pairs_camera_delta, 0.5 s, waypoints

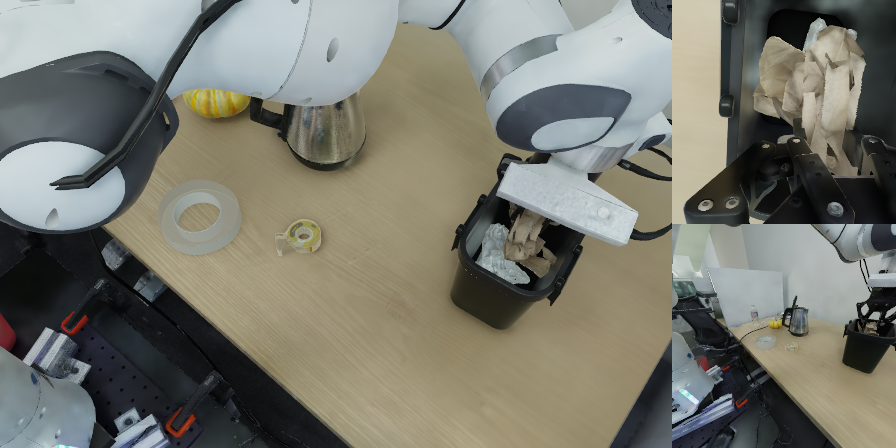R 260 -9 767, -4 49 87, -89 -42 19, 34. Camera 805, 0 -51 -86

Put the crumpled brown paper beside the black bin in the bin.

position x=+1 y=+10 z=+16 rotation rx=+0.1 ry=+0.4 rz=-0.2 grip=+13
